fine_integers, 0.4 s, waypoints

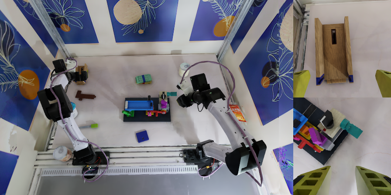R 264 -203 185, 43 31 -85, 57 -82 -1, 31. L 525 450 96, 69 -5 -72, -6 -100 1, 92. Camera -169 -15 949, 51 1 -86, -2 -100 -2
26433,-20319,18515,-27349,-8569,-7831,3088,52539,44953,9613,28809,-810,11547,9177

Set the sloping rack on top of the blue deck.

25806,-22866,16415,-24124,-11165,-9685,3128,56106,46615,7769,28969,83,12049,9280
